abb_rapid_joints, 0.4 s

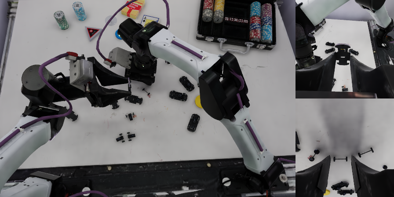R joints 40 141 123 -64 -6 -41, 376 3 18, 3 18 -98, 99 -15 0, 47. L joints -16 73 31 51 69 -9, 242 69 236, 7 -100 5, -100 -7 1, 28. Camera -24 28 803, 37 -2 -93, -7 -100 0
T_ROB_R: MoveAbsJ [39.6,141.5,122.7,-63.5,-6.4,-41.3], vmax, fine, tool0;
T_ROB_R: g_MoveTo 46.6;
T_ROB_L: MoveAbsJ [-16.5,73.2,30.7,51.0,68.9,-8.8], vmax, fine, tool0;
T_ROB_L: g_MoveTo 28.4;

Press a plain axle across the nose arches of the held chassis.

T_ROB_R: MoveAbsJ [39.6,141.5,122.3,-63.6,-6.2,-40.9], vmax, fine, tool0;
T_ROB_R: g_MoveTo 46.8;
T_ROB_L: g_MoveTo 0.0;
